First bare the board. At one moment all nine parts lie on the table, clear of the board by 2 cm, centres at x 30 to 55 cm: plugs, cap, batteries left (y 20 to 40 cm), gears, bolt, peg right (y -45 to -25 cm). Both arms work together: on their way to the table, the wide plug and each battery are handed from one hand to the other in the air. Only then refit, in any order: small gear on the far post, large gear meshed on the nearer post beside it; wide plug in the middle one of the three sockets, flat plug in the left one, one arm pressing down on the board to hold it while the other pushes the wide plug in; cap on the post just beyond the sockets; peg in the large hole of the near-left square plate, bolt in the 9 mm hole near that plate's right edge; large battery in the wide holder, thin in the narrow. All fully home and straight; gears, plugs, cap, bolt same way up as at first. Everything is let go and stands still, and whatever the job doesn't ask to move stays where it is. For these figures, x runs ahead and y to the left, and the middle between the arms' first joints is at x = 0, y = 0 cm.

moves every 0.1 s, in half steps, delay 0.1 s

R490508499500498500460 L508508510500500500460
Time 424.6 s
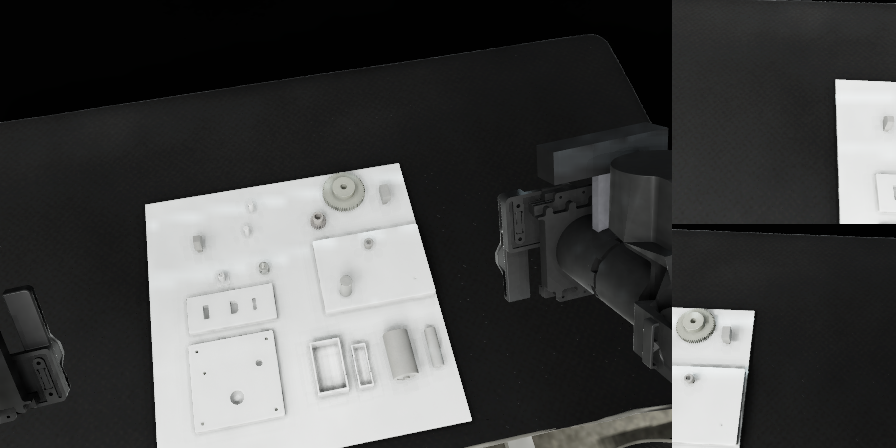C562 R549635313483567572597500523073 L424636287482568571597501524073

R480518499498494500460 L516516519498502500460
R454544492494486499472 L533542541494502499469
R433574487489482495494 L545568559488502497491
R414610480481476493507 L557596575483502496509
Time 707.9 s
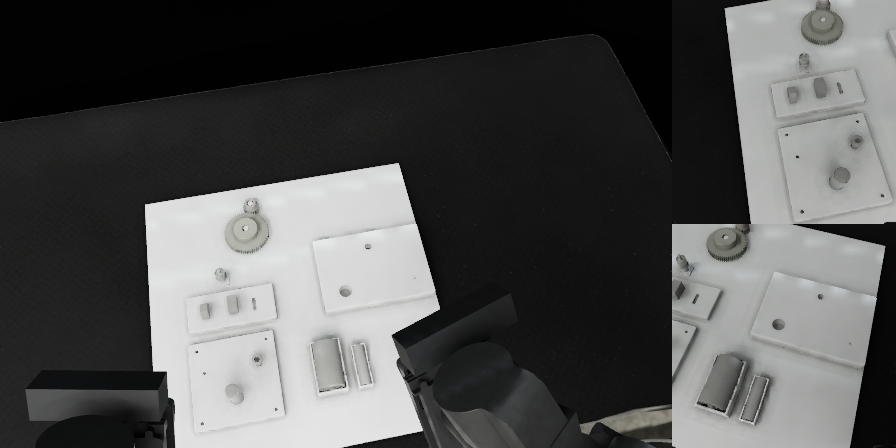C562 R523650281469571563589499545030 L454650269498572570600504499028

R513496489507510506500 L515464491513510491500
R512500495505508505500 L517468498511508490500
R510500494503506505500 L517468498511508490500
R510498494503504505500 L516468500511508488500
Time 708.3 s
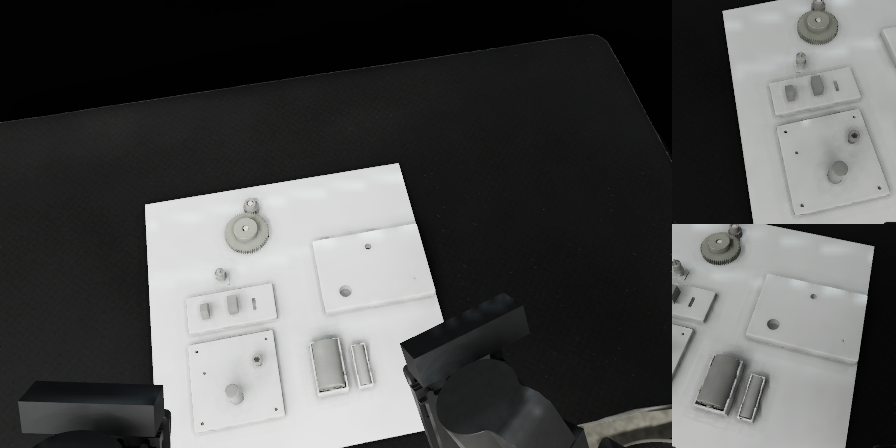C562 R524649280470570565590499543030 L454649267499572570600505497028

R508498494505504505500 L516468500511508488500
R507498496503504503500 L514470502511506490500
L510476502508504494500
L505482503507502498500
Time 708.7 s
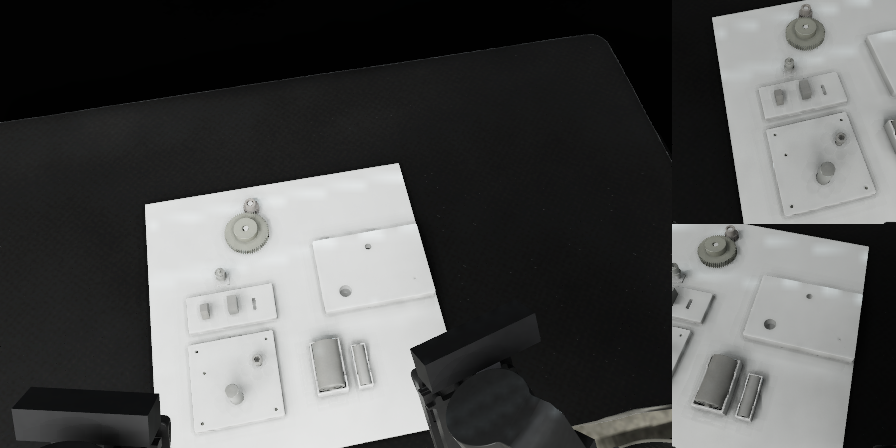C562 R525649280470569566591500541030 L456647267503570571600501494028

L503484505
L500484506
L500488506
L501490504
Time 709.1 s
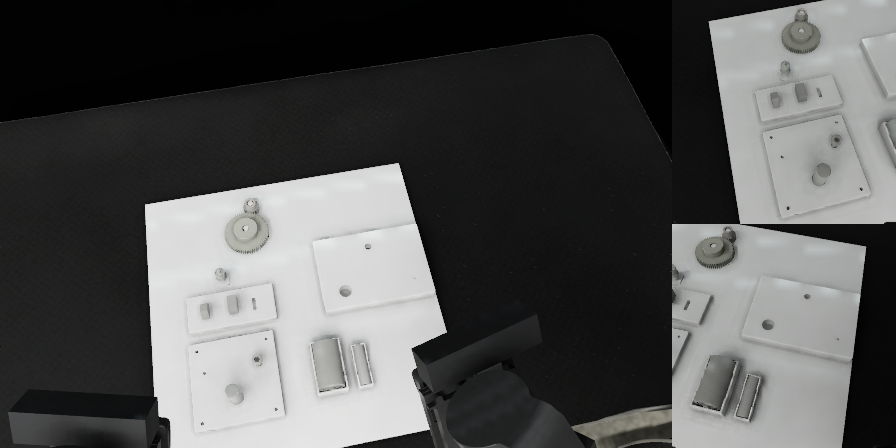C562 R526649280471569567591500540030 L456646267504569572600500494028

L501492504
L500496502
hold
hold
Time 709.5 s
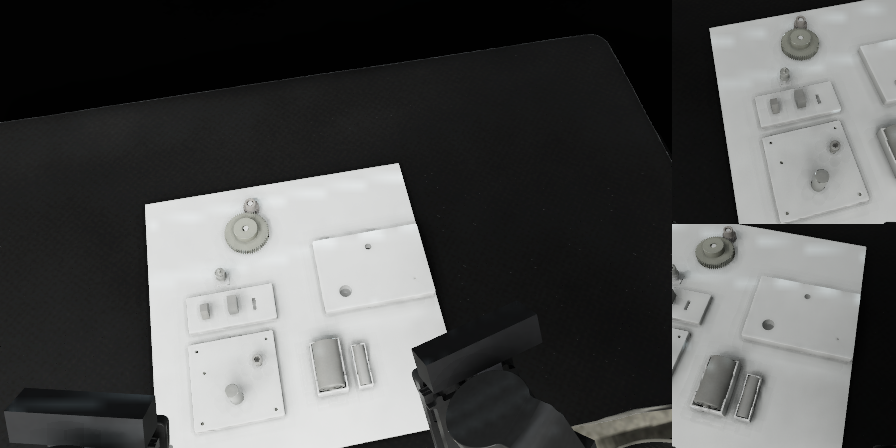C562 R526649280471569567591500541030 L456645267505568573600500494028

hold
hold
hold
hold
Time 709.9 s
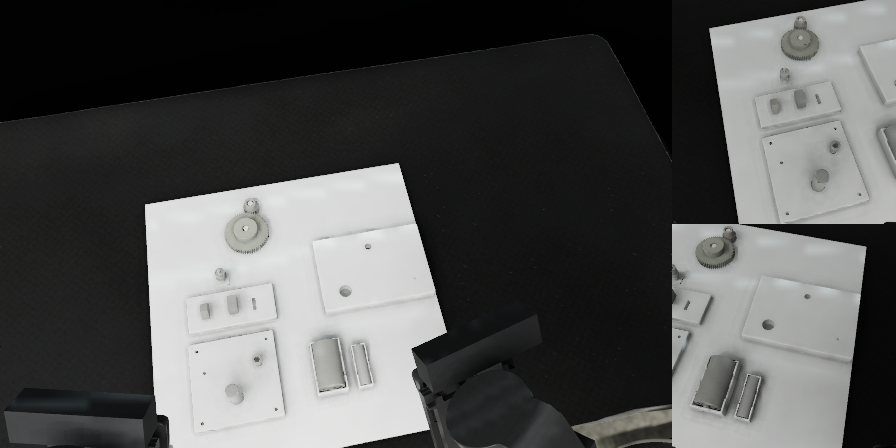C562 R525649279471569567591500541030 L456645267505568573600500494028

hold
hold
hold
hold
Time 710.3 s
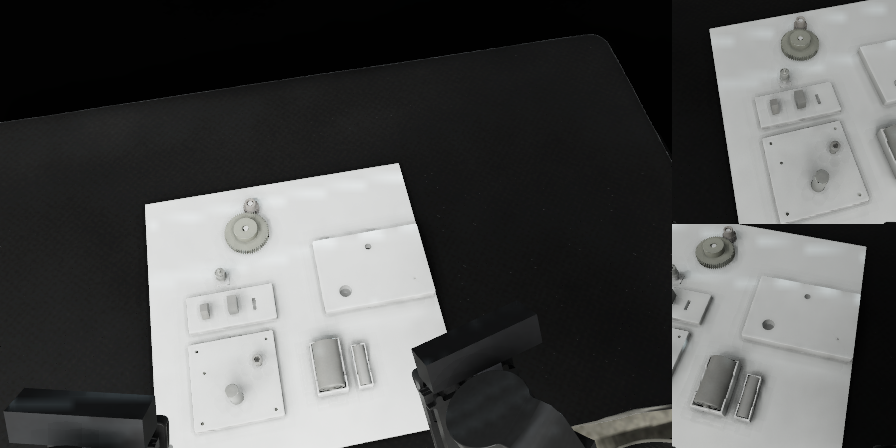C562 R525649279471569567591500541030 L456645267505568573600500494028

hold
hold
hold
hold
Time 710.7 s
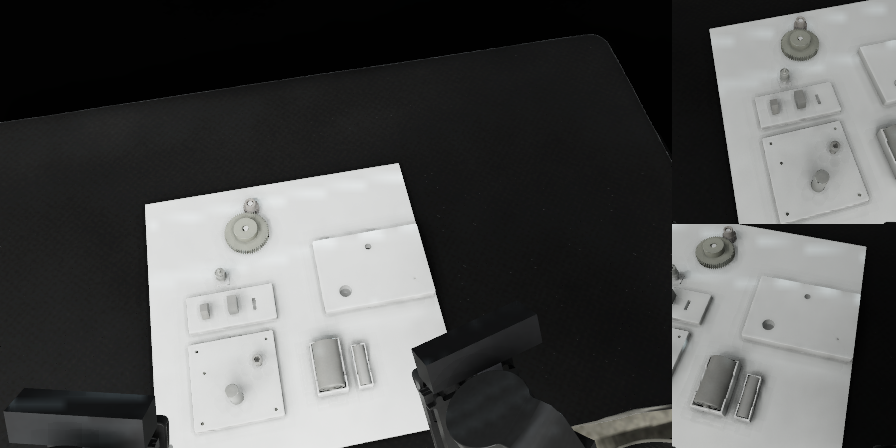C562 R525649279471569567591500541030 L456645267505568573600500494028

done
